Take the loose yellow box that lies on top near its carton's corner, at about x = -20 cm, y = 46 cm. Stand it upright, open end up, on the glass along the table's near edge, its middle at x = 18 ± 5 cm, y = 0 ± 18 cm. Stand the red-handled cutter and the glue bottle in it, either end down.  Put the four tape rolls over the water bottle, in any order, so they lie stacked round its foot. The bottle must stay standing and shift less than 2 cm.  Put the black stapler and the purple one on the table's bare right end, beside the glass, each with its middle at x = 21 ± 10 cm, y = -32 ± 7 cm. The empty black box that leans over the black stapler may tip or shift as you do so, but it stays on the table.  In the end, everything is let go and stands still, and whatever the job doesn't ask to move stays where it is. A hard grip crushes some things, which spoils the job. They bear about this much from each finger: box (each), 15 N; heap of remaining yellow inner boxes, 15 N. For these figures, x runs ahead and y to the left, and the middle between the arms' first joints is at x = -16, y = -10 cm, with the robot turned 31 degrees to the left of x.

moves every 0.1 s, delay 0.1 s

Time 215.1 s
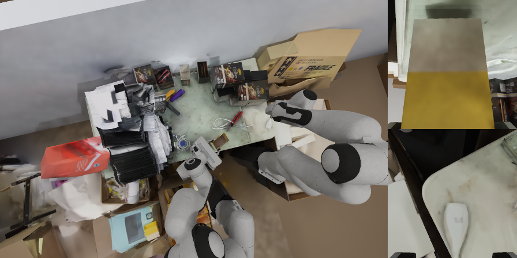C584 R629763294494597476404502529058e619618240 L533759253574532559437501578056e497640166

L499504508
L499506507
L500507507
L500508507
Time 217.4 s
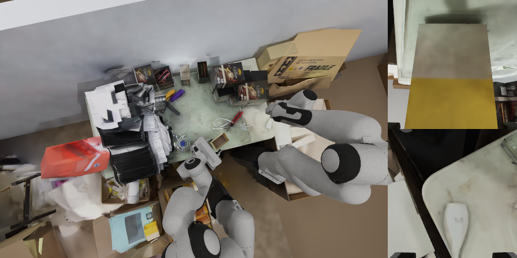C584 R629763294494597476404502529058e619618240 L533761253574532559438501578074e494643166

L498499502
hold
hold
hold
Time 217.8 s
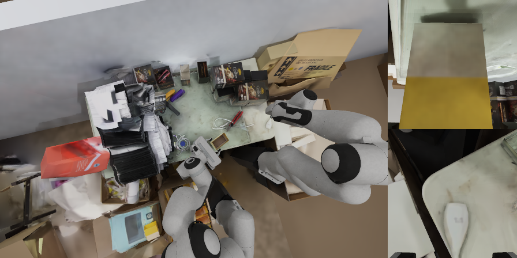C584 R629763294494597476404502529058e619618240 L532761254574532559437500578074e495642166

hold
L500487498
L500475497
L496467489500501503500
L492461479499502506500
L486474464498504512500
L482489453497507517500
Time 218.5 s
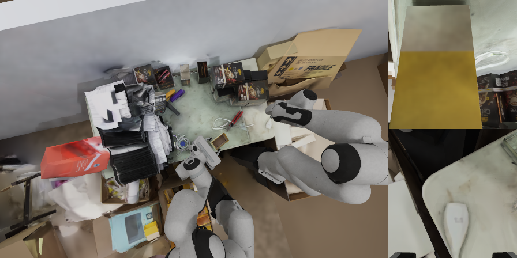C584 R629763294494597476404502529058e619618240 L530754253573533560438495578074e499637163

L486498456497507515500
L486504455498508516500
L485509455499508517500
L486510459500507516500
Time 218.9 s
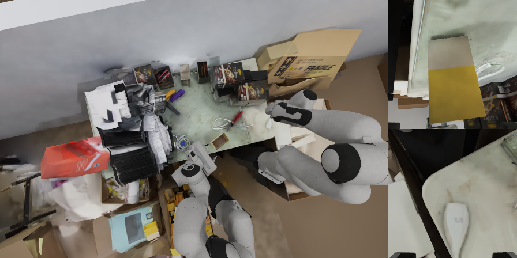C584 R629763294494597476404502529058e619618240 L524755243570546555445486582074e508630160

L483513457499507518500
L481515455499508519500
L483513459499508517500
L481513458499508518500
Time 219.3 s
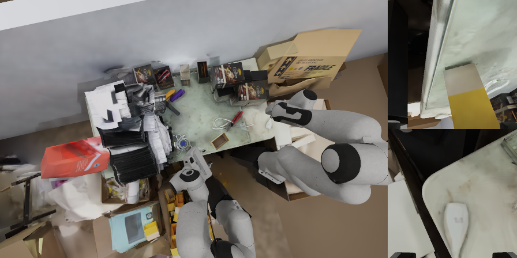C584 R629763294494597476404502529058e619618240 L518760233565556551454476585074e511627159

L480514456498509519500
L483512460498508517500
L482513457498509517500
L481514455498510518500
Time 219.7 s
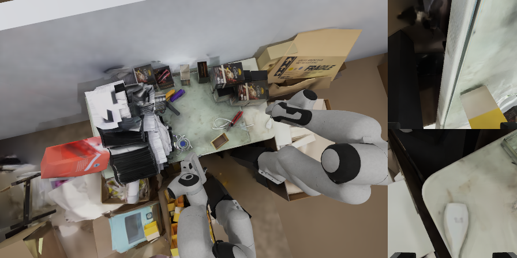C584 R629763294494597476404502529058e619618240 L512764224558567546465469588074e513626158

L483512459497509516500
L482513457497510516500
L481514456497511517500
L483512460497510515500
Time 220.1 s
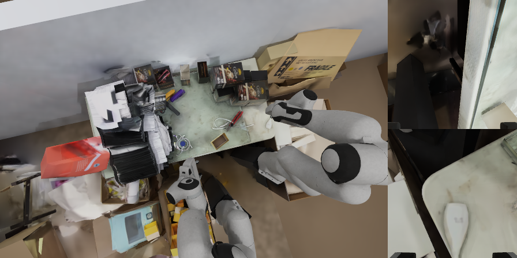C584 R629763294494597476404502529058e619618240 L505769214550577540479466592074e513626157

L483513458497511515500
L481514456496512516500
L484512461496510514500
L483513460496511514500
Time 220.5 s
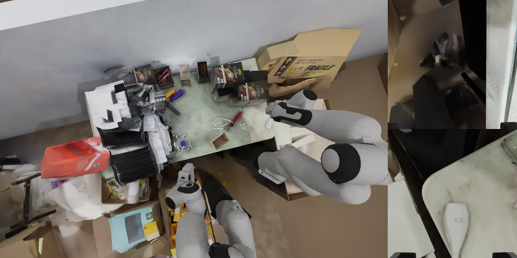C584 R629763294494597476404502529058e619618240 L500773205542584534493466594074e513626156

L483515458496512514500
L485514463496511512500
L485516462496511512500
L484517461496512513500
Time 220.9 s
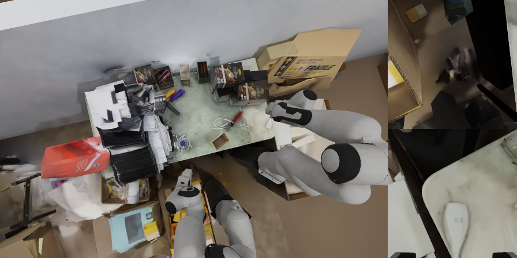C584 R629763294494597476404502529058e619618240 L492777194531591526510470595074e510627154

L486516465496511512500
L486517464495512512500
L484518462495513513500
L487516467495511511500
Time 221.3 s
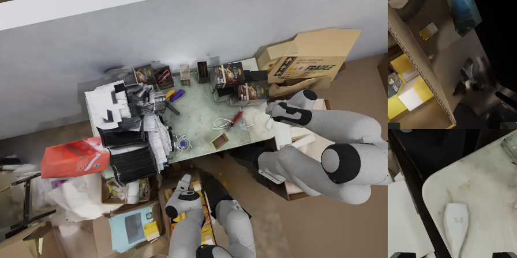C584 R629763294494597476404502529058e619618240 L487781185522595520523475594074e506630152

L486516466494512511500e482513502
L484517464493513512500
L486515468494512511500
L484516467493513511500
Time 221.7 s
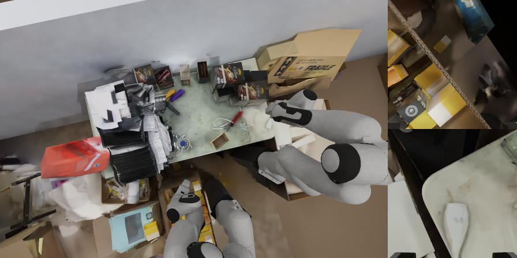C584 R629763294494597476404502529058e619618240 L480786174510599511539486591074e500634152

L482518465493514511500
L483517469493512509500
L483523471493511509500
L481528472493511509500
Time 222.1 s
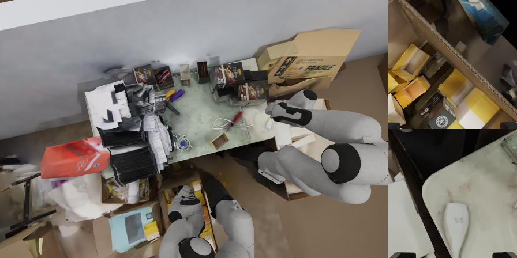C584 R629763294494597476404502529058e619618240 L475791164500600504551497586074e494640153

L481533472494511509500
L483541475495509507500e459551489
L485547479496507505500
L488545485497505504500
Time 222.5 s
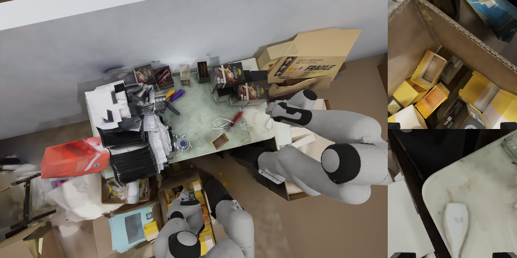C584 R629763294494597476404502529058e619618240 L471798158492600499559506581074e486649152

L490548490499503503500
L491550493
L492546495
L492548495
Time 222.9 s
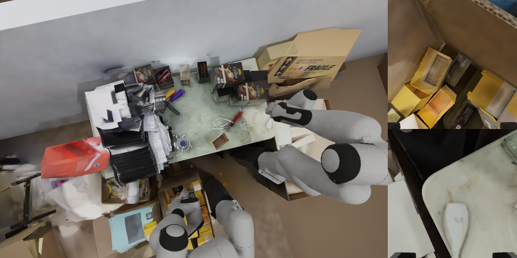C584 R629763294494597476404502529058e619618240 L469813155490599497562508578074e476665151

L491549495
L491545495
L491544495e488546498
L492541496e491543499
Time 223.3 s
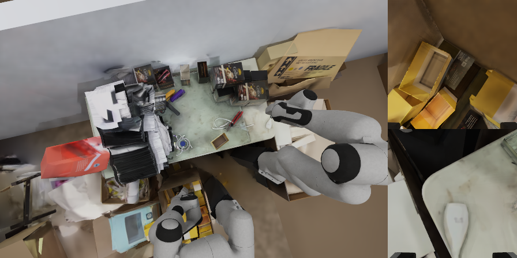C584 R629763294494597476404502529058e619618240 L468825155491600497563508578074e472679150

L492537496
L492532498
L493521500
L493517501500497502500
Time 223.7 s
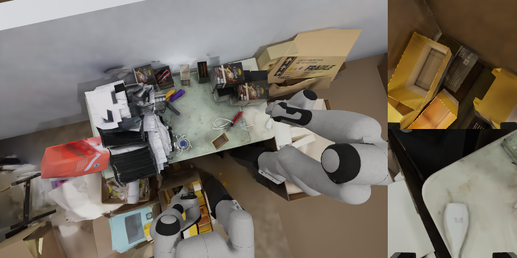C584 R629763294494597476404502529058e619618240 L467835153491600497563508577074e470688150

L493514500
L492512500
L493511500
L493511500
